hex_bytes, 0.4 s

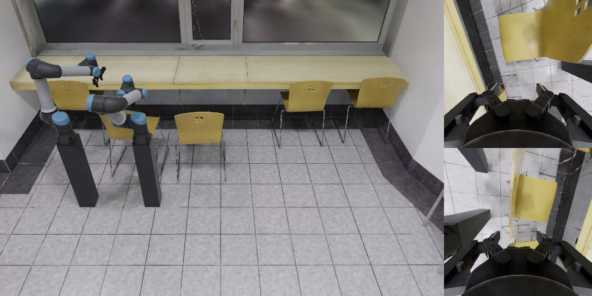R -727 1657 2560, 2 97 24, -5 -24 97, 85. L -1077 1599 2811, 1 98 21, -20 20 -96, 85. Camera 1819, 0 64 77, 100 0 0

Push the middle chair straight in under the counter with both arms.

800800800800800800003ABAC7581A843807850005
